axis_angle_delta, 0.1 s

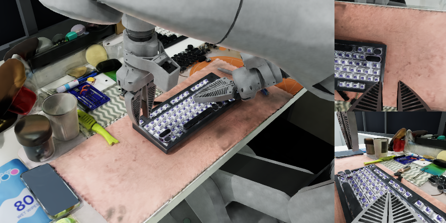R 480 -8 38, 51 80 -33, 85 -53 1, 0. L 468 205 101, 8 0 -100, -18 98 -2, 29. Camera -95 594 723, 57 -48 -67, -64 -77 0

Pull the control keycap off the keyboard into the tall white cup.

right position: -0.1 -0.2 -0.4; rotation: -0.71 0.70 -0.09 0.7
left position: -1.3 -1.0 -0.4; rotation: 0.09 0.59 -0.80 2.0; gripper: 3.0
